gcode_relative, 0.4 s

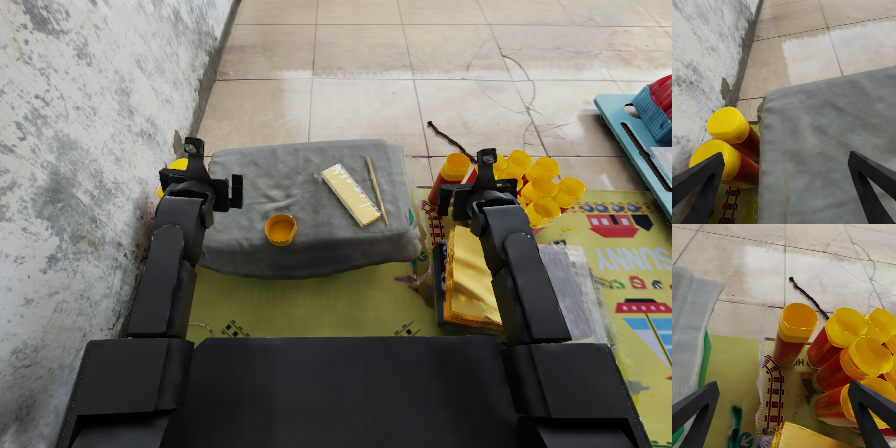R 603 -260 255, 84 -7 -54, 1 -99 14, 99. L 616 282 278, 86 10 -50, 2 -99 -17, 99. Base. Camera 219 23 775, 49 0 -87, -1 -100 0

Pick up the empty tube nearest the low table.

M100 (base) 19.7 -2.8 -0.1
